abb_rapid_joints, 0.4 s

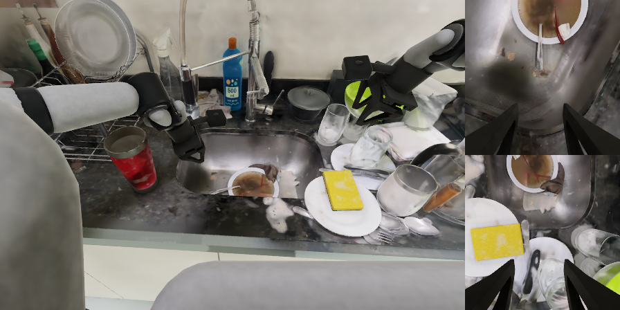R joints -69 79 -60 -121 22 29 -56, 476 -215 229, 22 29 -93, 97 -10 20, 45. L joints -58 56 -66 -108 28 46 -38, 495 157 81, 16 -27 -95, -94 -33 -6, 41. Torso joints 699. Base. Camera 62 60 529, 69 1 -72, 0 -100 -1
T_ROB_R: MoveAbsJ [-69.0,78.6,-60.5,-120.8,21.8,28.9,-56.4], vmax, fine, tool0;
T_ROB_R: g_MoveTo 45.5;
T_ROB_L: MoveAbsJ [-58.3,55.7,-65.8,-108.0,27.9,45.7,-37.7], vmax, fine, tool0;
T_ROB_L: g_MoveTo 40.5;
Set_torso [699.1];
Set_base [0.0,0.0,0.0];

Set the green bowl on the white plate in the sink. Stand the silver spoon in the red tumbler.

T_ROB_R: MoveAbsJ [-68.6,77.8,-58.4,-113.7,16.1,24.9,-61.4], vmax, fine, tool0;
T_ROB_R: g_MoveTo 44.8;
T_ROB_L: MoveAbsJ [-53.9,49.9,-65.9,-100.3,23.3,43.3,-37.8], vmax, fine, tool0;
T_ROB_L: g_MoveTo 39.7;
